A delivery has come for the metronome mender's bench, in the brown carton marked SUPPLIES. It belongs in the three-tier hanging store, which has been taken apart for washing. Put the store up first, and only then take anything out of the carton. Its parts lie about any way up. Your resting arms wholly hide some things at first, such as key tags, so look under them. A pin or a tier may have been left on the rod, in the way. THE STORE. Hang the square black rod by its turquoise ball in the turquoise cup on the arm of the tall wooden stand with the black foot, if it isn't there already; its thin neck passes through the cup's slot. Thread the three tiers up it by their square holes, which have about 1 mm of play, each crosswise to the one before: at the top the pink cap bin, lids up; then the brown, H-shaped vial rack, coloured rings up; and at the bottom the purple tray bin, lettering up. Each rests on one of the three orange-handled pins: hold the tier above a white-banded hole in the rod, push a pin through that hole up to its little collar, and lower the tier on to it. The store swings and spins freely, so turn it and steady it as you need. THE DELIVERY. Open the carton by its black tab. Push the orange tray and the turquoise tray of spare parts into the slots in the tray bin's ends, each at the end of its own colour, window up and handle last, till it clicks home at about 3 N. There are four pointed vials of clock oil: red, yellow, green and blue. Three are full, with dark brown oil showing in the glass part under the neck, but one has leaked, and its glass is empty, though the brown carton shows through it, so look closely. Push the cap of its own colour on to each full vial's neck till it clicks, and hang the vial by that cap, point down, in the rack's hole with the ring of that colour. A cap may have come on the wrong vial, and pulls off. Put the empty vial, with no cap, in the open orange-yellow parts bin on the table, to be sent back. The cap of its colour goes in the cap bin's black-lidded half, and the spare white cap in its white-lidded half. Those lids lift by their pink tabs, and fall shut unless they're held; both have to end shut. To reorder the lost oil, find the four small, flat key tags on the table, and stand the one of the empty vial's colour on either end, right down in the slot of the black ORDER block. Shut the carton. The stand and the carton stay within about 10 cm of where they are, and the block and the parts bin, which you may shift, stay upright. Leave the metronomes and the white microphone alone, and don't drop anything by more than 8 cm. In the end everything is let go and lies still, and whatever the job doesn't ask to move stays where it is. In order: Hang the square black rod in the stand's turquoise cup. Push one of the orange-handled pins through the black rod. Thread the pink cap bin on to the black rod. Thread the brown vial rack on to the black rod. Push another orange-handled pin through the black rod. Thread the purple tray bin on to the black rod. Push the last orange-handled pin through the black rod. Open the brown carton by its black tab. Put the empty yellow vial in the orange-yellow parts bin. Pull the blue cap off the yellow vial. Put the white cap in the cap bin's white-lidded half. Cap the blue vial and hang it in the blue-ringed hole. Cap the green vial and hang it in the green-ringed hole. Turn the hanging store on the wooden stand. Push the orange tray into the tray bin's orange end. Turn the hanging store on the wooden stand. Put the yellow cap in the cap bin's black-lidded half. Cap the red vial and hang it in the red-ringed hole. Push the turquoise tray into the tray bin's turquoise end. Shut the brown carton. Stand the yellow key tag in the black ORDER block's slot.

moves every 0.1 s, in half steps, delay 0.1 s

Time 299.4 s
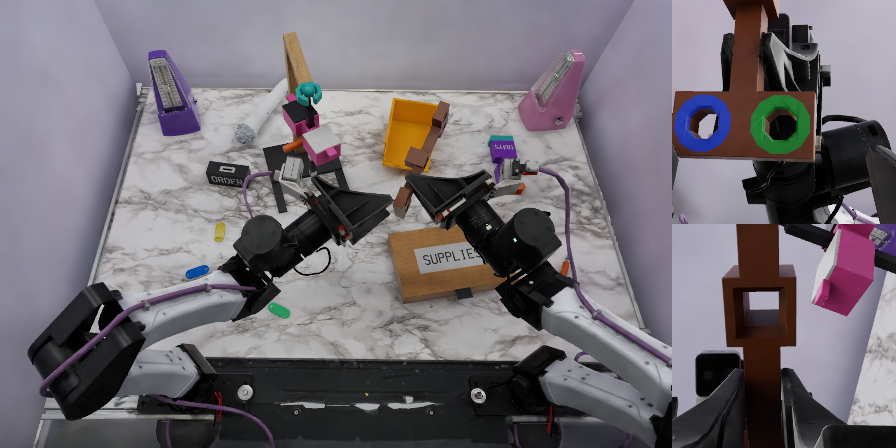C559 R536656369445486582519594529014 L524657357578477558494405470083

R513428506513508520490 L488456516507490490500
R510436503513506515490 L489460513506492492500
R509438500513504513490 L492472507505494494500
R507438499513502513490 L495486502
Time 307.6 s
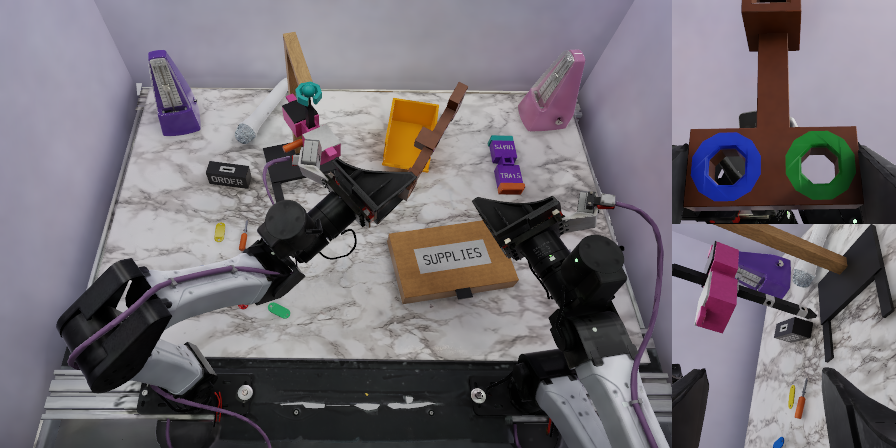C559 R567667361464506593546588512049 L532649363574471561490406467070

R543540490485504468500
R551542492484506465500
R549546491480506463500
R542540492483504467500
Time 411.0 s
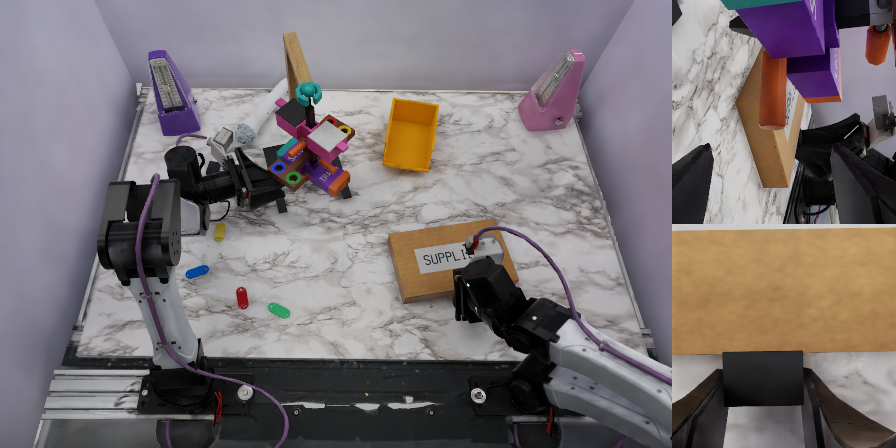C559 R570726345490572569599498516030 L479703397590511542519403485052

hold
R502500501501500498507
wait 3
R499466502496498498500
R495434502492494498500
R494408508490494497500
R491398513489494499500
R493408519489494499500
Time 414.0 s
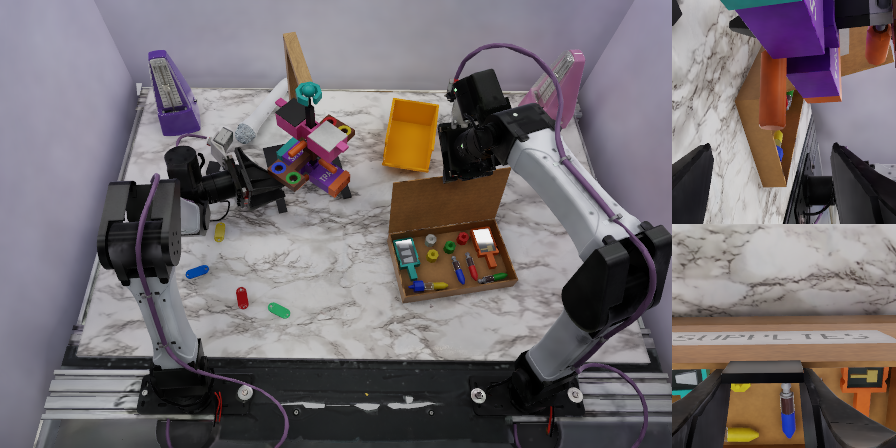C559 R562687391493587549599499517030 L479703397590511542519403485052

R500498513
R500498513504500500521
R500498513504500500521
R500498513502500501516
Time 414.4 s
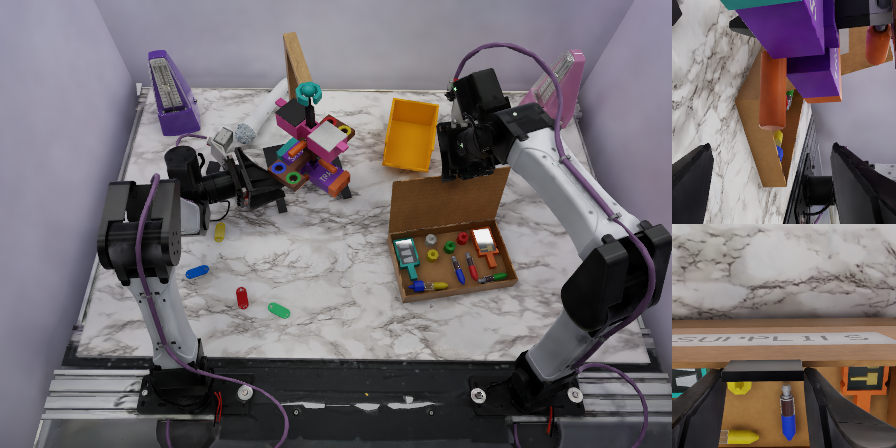C559 R562687392493586550599499516042 L479703397590511542519403485052

R501500507
R500500504
R498498504
R496496503
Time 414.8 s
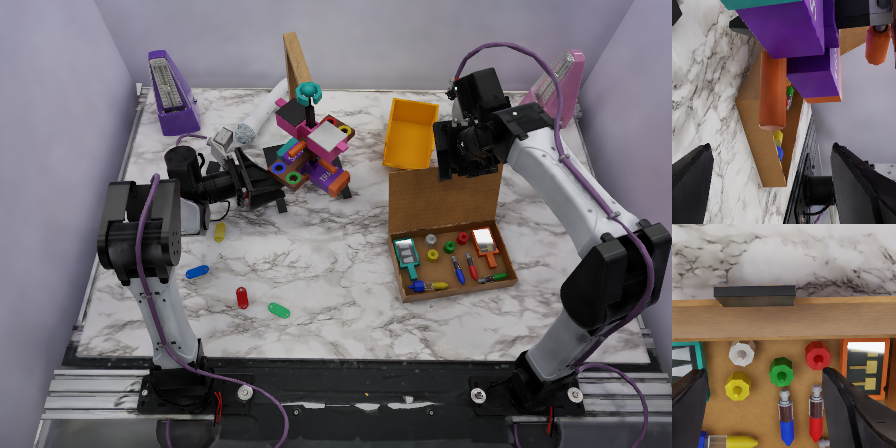C559 R562687393493586550599499516050 L479703397590511542519403485052

R496494503
R497494501
R500482473
R503472445499502497500
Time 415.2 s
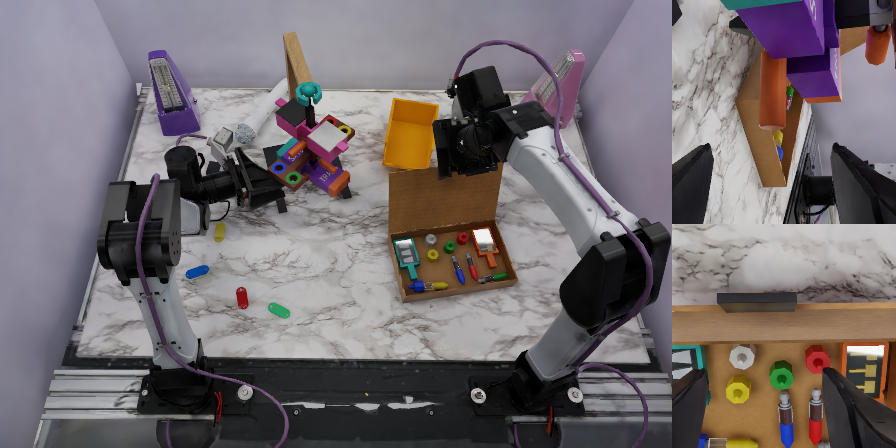C559 R562687393493586551599499516050 L479703397590511542519403485052

R504472442
R509480419511502501534
R512496403521504504534
R516518392524506505525
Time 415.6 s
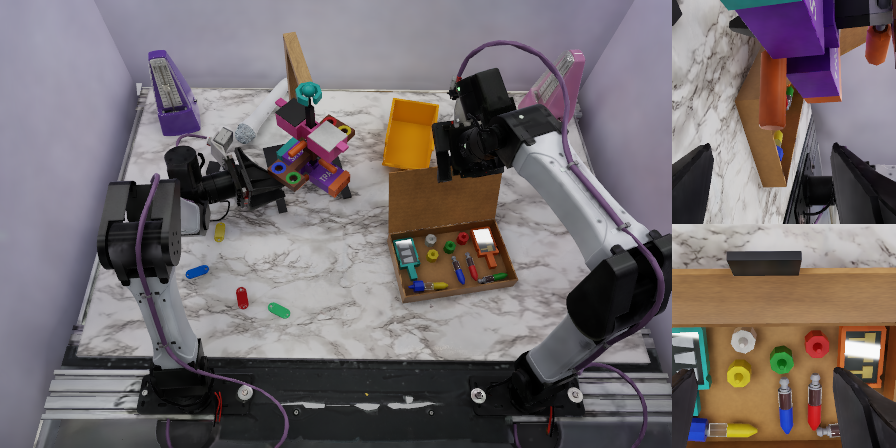C559 R563684387493585552598498517071 L479703397590511542519403485052

R510514409530506508500
R505512436531506509500
R501512462523508507500
R502514470517508506500
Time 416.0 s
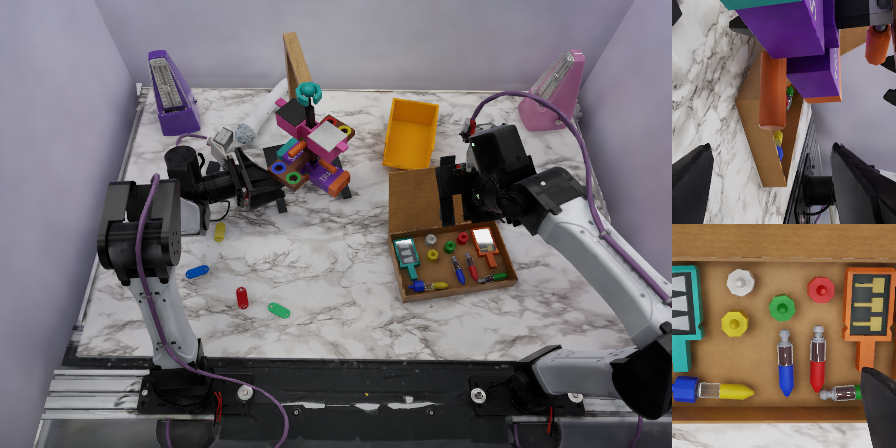C559 R565687371491579561598497518084 L479703397590511542519403485052

R502514474515508505500
R504520469512506504500
R507516468512506504500
R505510476512506504500
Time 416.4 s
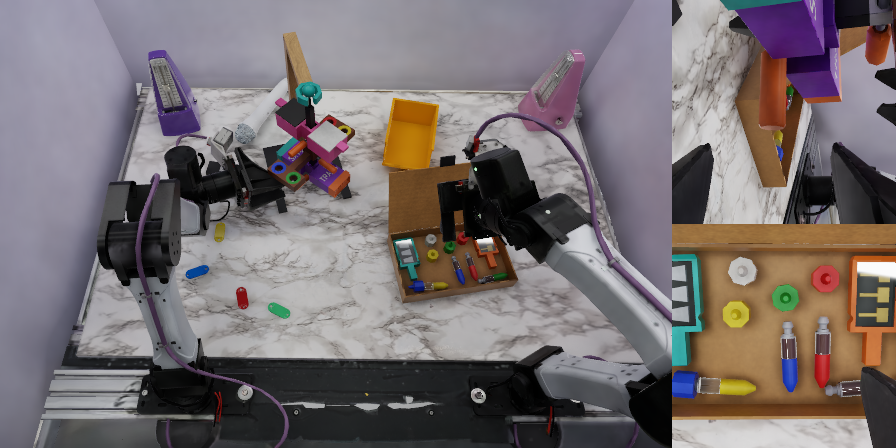C559 R565689366490575565598497518084 L479703397590511542519403485052

R506512479509506504500
R504514479507506504500
R504516479505504503500
R504516479505504503500
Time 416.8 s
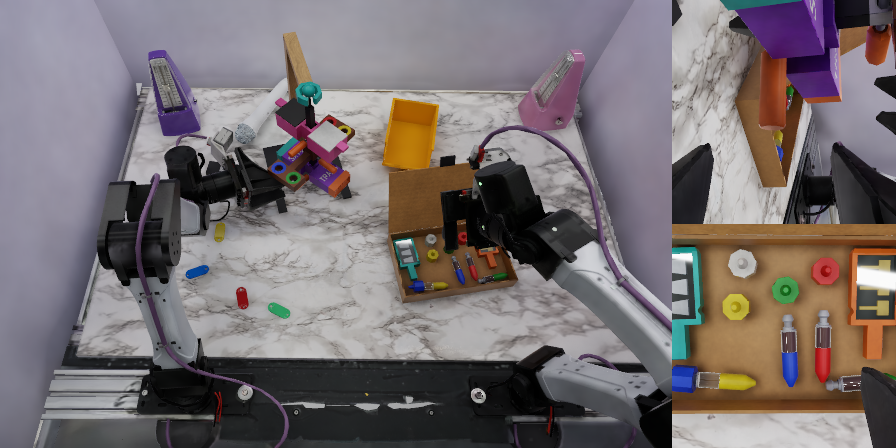C559 R566689363490572568598497518084 L479703397590511542519403485052

R504514482505504503500
R504512487504506502500
R502510492504506502500
R503512495501506503500
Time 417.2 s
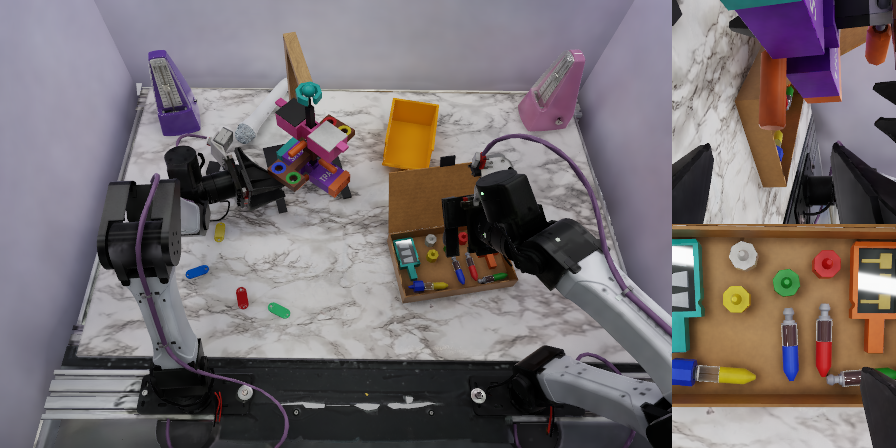C559 R566689362489571569598497518084 L479703397590511542519403485052

R503512495
R503512495
R503510495
R502504496
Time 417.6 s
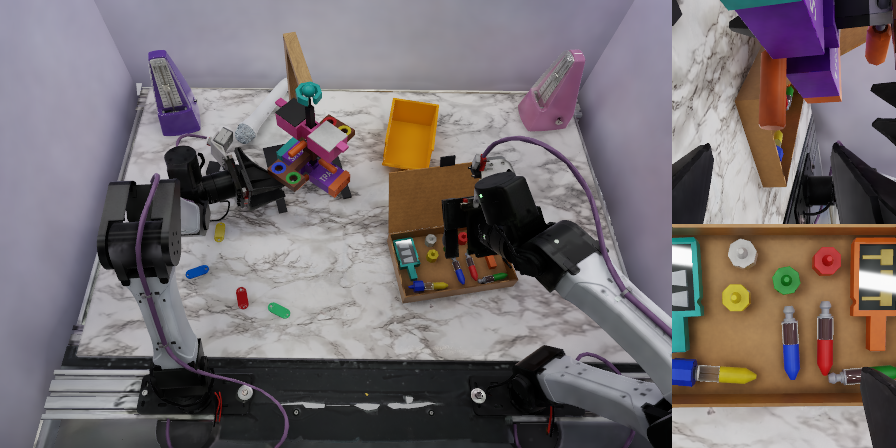C559 R566691361490571569599498517084 L479703397590511542519403485052

hold
hold
hold
hold
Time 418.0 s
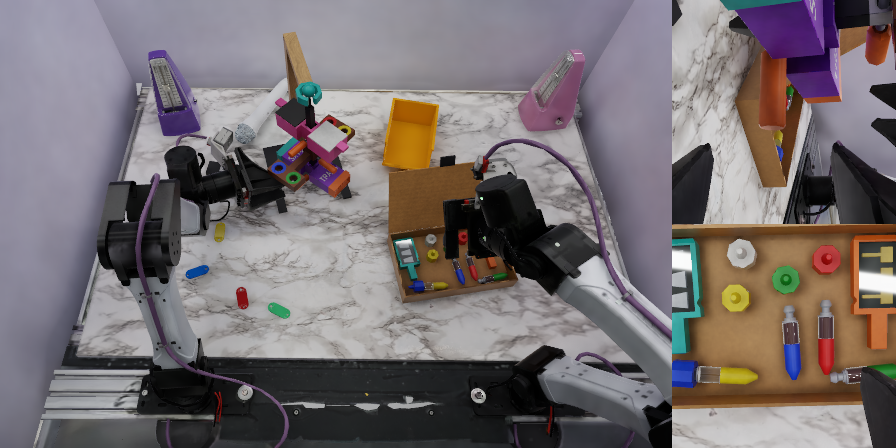C559 R566691361490571570599499515084 L479703397590511542519403485052

hold
R495510497496482498460
R492518494495466497460
R487526491490450497460
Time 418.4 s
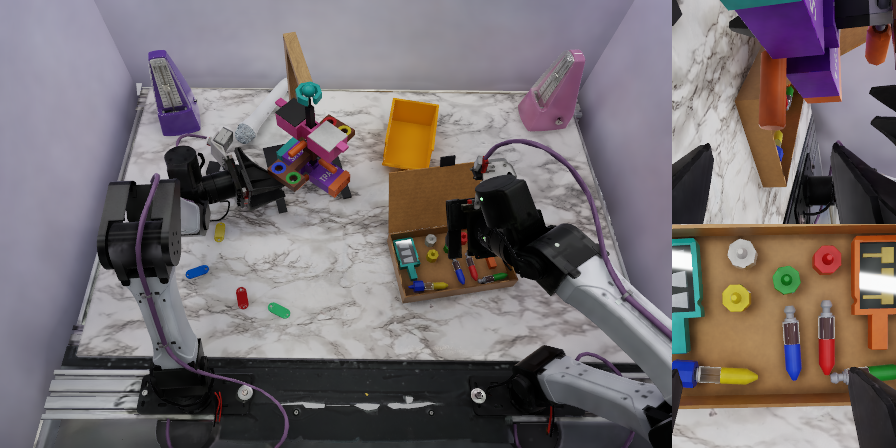C559 R566691361489571569598498517059 L479703397590511542519403485052

R483528489487440498486
R477528488487434500490
R471532486485430499500
R470532483482428500500
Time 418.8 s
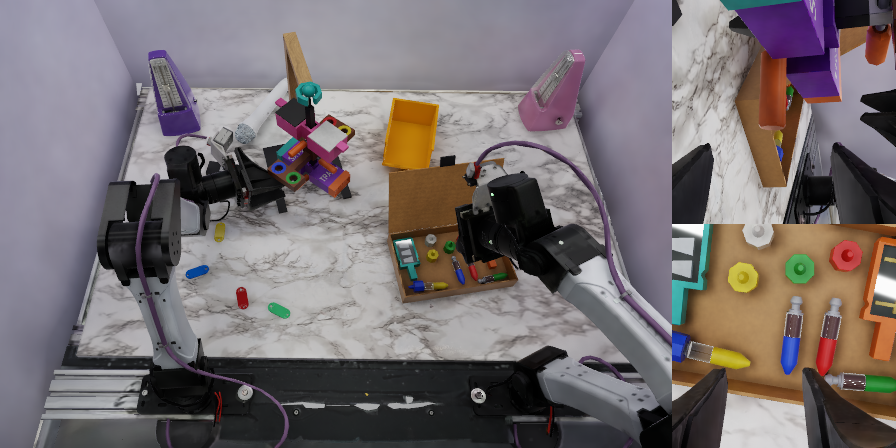C559 R566695360476575562593499537032 L479703397590511542519403485052

R470530479482428500500
R470520480486428502500
R470512480489428504500
R470508480488428505500
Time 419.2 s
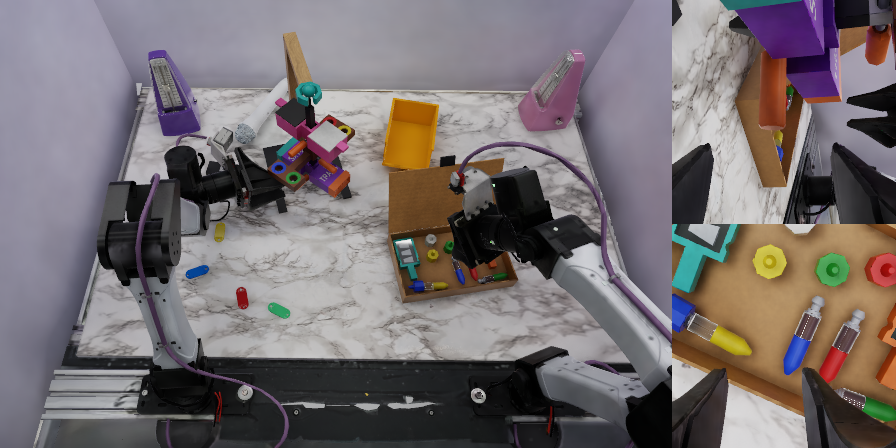C559 R564700359462579548579501561032 L479703397590511542519403485052

R471506481487430507500
R471504481487430507500
R472508479487430507500
R474508476487432509500
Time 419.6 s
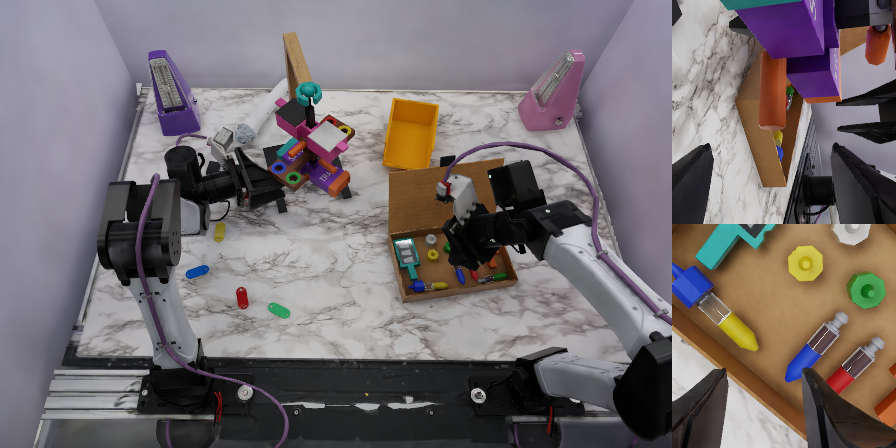C559 R562704358452582531559504581032 L479703397590511542519403485052

R474508476487432509500
R475508474486434511500
R473506473484432510500
R473506469484434510500
